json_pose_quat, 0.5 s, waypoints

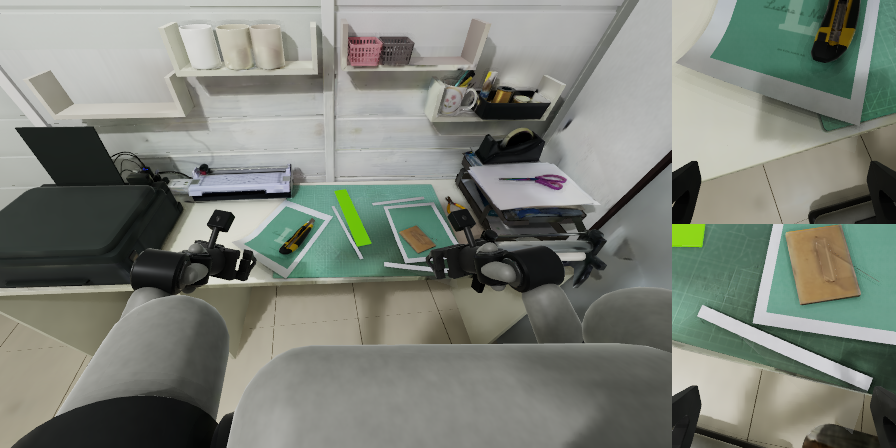R 452 -220 139, 64 17 -75, 26 -96 0, 89. L 446 301 142, 64 -17 -75, -25 -97 1, 90. Base. Camera 62 60 656, 70 -1 -71, -1 -100 0
{"right": {"position": [0.452, -0.220, 0.139], "rotation": [0.046, -0.926, -0.125, -0.353], "gripper": 0.089}, "left": {"position": [0.446, 0.301, 0.142], "rotation": [0.050, 0.928, -0.117, 0.349], "gripper": 0.090}, "base": [0.000, 0.000, 0.000]}

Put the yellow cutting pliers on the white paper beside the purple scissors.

{"right": {"rotation": [0.047, -0.926, -0.126, -0.354]}, "left": {"gripper": 0.089}, "base": [0.024, 0.003, 0.001]}
